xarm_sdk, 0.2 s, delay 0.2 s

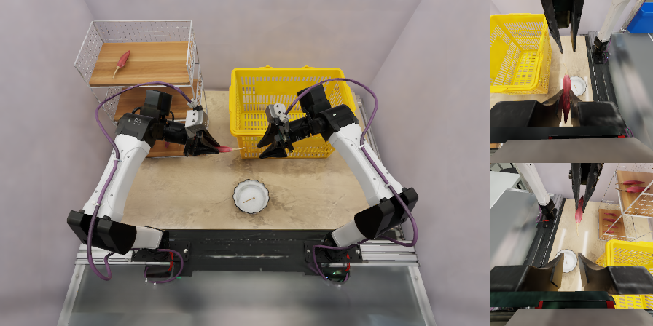R 236 -37 317, -17 92 -35, 98 19 1, 34. L 237 97 325, 0 -94 -33, -100 0 0, 12. Camera -162 17 957, 48 -1 -88, 0 -100 1
right.set_servo_cartesian([235.8, -37.5, 317.4, 178.9, -69.5, 101.9])
right.set_gripper_position(336)
left.set_servo_cartesian([236.7, 97.4, 325.0, 180.0, -70.7, -89.8])
left.set_gripper_position(119)

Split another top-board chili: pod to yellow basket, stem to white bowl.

right.set_servo_cartesian([239.3, -30.7, 311.8, 182.0, -69.1, 99.1])
right.set_gripper_position(344)
left.set_servo_cartesian([232.1, 83.0, 315.3, 174.6, -72.7, -89.9])
left.set_gripper_position(102)
